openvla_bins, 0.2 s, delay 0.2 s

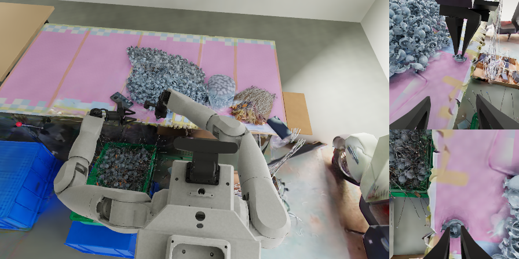R -225 -78 1442, -39 47 79, 6 -84 53, 12. L -361 -79 1403, 90 0 43, 25 81 -52, 51. Camera 1214, 2 -54 -84

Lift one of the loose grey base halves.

128 129 128 128 128 128 33 128 128 128 128 128 128 146
